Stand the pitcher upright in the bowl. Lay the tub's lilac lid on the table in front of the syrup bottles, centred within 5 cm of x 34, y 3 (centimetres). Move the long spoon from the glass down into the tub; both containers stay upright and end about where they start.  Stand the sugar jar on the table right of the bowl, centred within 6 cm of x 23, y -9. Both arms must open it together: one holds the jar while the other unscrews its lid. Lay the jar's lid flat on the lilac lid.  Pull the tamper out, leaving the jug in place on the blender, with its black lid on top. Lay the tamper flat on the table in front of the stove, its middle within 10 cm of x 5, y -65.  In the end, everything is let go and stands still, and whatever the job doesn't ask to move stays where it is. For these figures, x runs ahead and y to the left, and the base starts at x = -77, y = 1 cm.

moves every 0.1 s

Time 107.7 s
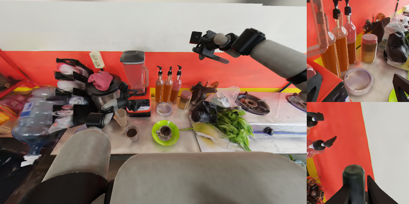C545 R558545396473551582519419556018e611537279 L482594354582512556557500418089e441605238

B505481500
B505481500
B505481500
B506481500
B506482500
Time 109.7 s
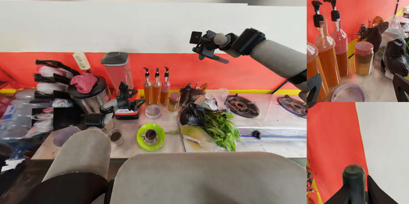C546 R556547400473551582519419556018e608539282 L480596358582512557557500418089e439607242

hold
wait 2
R510510497497498497490 L505500502500499500500
R520520493493496494490 L511502503500497501500
R529528492490497492490 L514503504499497501500
R531531491489497492490 L514501504500497501500
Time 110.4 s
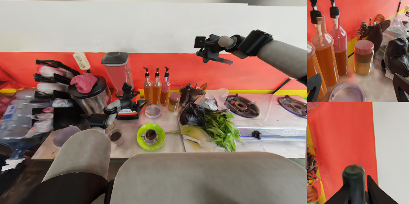C546 R562553398473559576509423563018e610536279 L483599359580514558559499419089e439607242

R528531491490496492490 L513500505500497500500
R528531491490496492490 L514499505500497500500e497498504
R528532490489495493490 L513500506500496501500e496497504
R527531490489495493490 L514500504500497501500
R528530490490496492490 L514500504500497501500
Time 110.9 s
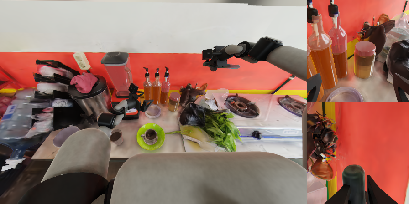C546 R576566394476574563493434575018e612534275 L490600361577515562563498422089e440607243

R526530489490496492490 L513500505500497501500
R526531488490496493490 L513499506501497501500
R527530489490496493490 L513498506501497500500e498497506
R526529486489495493490 L513500505500496500500e497497507
R525528484489495492490 L514500505500497501500
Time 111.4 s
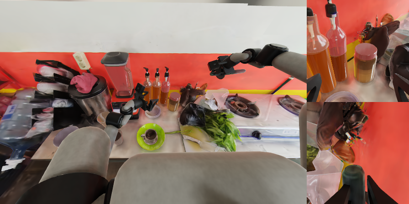C546 R588579388483586548478449583018e612535274 L497601363574516566567499426089e440607246

R522526485490495493490 L513501505500497501500
R523526483490496493490 L512502506500496501500
R524526480489496492490 L513501506500496500500
R521524480490495493490 L512501506500497500500e500498508
R522523478492499497490 L511501506500497501500e498497509
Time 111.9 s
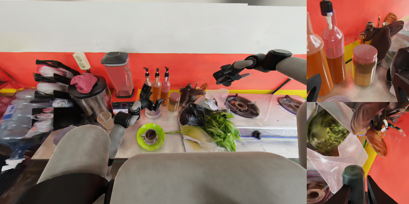C546 R598589381490593534465465587018e613535274 L503603364570517569570498429089e442608248

R522523476493502499490 L512500506500497501500
R523524473493503500490 L514501504500497500500
R520521473494503502490 L512502506500496501500
R520520471495504502490 L512501506500497501500
R520519470495505502490 L512500506500497501500e502498511
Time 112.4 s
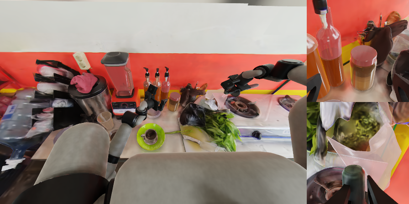C546 R611600368493597525471474592018e615531267 L510605367566518573574499433089e444608251

R512513480496503501490 L507499505e498497508
R510511479497502502490 L508500504500498500500
R510512473497503503490 L510502504500497500500
R517516466495505502490 L513503504500497500500
R511511478496503501490 L508499504
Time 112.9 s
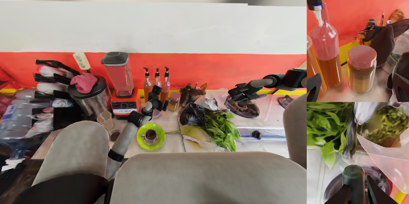C546 R617605357491598520476479595018e615526262 L515607368564519574576499435089e446608254

R509509478497502501490 L507499505501497500500
R509511473496503503490 L510501506500497501500e503498509
R515514464495505502490 L513502506500497500500e505498511
R510510477497503501490 L507497505
R510508477497503501490 L508498504501498500500
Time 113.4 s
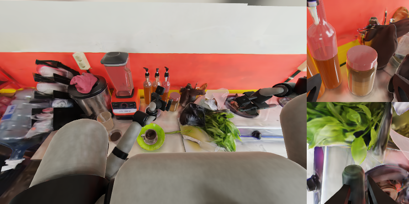C546 R623610344491599514482485597018e615521258 L518609370561521577579499438089e448608257

R510509474496503503490 L510501505501497500500
R515513465495505502490 L512503505
R510510477497503501490 L507500504
R510509477497503502490 L505501504
R511510474497503503490 L506504506
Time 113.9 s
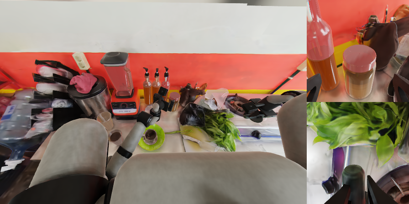C546 R631617329488599510486489598018e617520252 L525615368559521578580499440089e455611255

R517513465495505502490 L507508506500499500500
R510509476496504501490 L505502504
R508509479497504501490 L505500504
R511512474497504502490 L506503505
R515516465495505502490 L508508505
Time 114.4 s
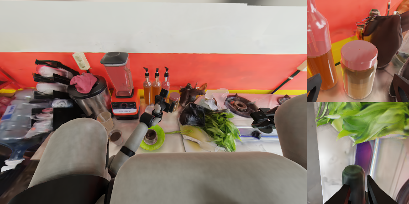C546 R633619321486599505492494599018e613516254 L524617373558522578580499441089e454609260

R510511476496504502490 L506502504
R506515483498502502490 L505501504
R507524482498502502490 L505504505502499500500
R508533477496503502490 L506509505
R501524484497502502490 L505504503
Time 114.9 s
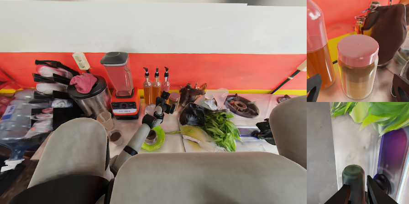C546 R643629307486599501498499600018e617521251 L529625371558522579581499441089e459612257

R496526493 L504502503
R499531498 L504504504
R498539496 L504509504
R495528497 L503504504
R497521501 L503501504
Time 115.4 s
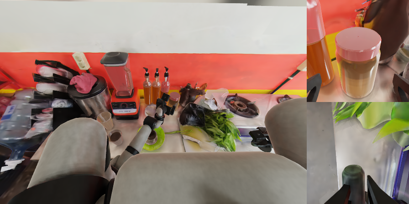C546 R642644303483599499498501600018e619531254 L530630373557522579581499442089e461612258

R501519503 L503499504
R502518503 L503501504
R496519500 L502500503
R497515501 L502499503
R500511502 L502498503
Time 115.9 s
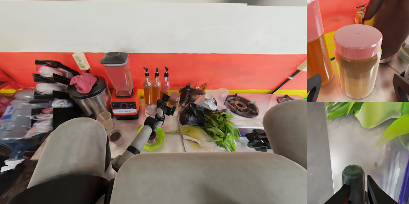C546 R642651303483599499498501600018e620537256 L531632373557522579582499442089e462612259

R501509502 L502498503
R500509502 L502497503
R499510501 L502497503
R498510501 L502498503
R499507501 L501497502
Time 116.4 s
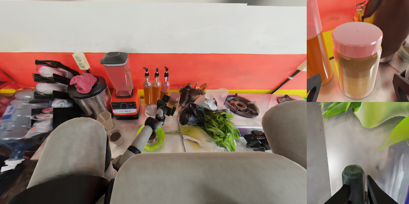C546 R642655303483599499498501600018e620540256 L531634374557522579581499442089e463612259

R499504502 L501495502
R500502502 L501494502
R500502501 L501495502
R500501501 L501495502
R500501502 L500495502
L500497501
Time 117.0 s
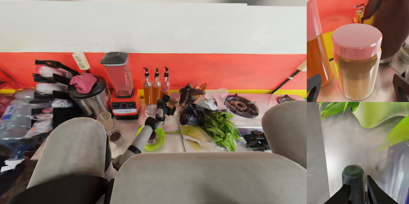C546 R642655304484599500498500600018e620540256 L532633374557521579581499442089e463612259

L500498501
hold
hold
hold
hold
R500500500500500500520 L507506511
